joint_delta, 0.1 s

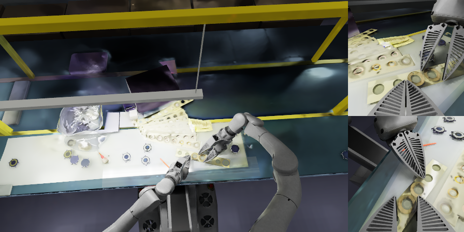R joints -4 -47 -111 -62 37 22 71, 479 -158 24, -23 53 -81, 92 40 0, 44. L joints 83 29 40 -127 -38 49 25, 484 -77 19, 67 -47 -57, -57 -82 0, 0. Camera 36 36 1301, 49 -3 -87, -7 -100 0

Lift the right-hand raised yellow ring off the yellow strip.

R511509472509515505492501
